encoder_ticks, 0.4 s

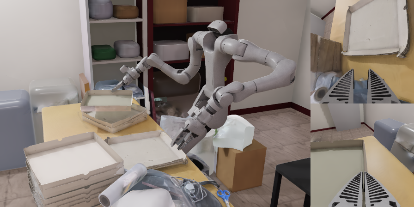R joints -88 -16 43 -114 -8 -68 37, 501 -619 171, 74 -22 -63, -31 -95 -3, 3. L joints 156 64 -52 -124 4 4 -38, 416 387 178, 58 -24 -78, -81 -7 -58, 39. Camera 1007 1685 919, -33 -88 -34, -94 35 0
1046,1863,2537,747,1961,1270,2468,3,3828,2779,1461,642,2092,2096,1612,39

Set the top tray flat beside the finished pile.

1106,1892,2635,808,1928,1269,2382,0,3848,2779,1401,712,2268,2031,1476,98
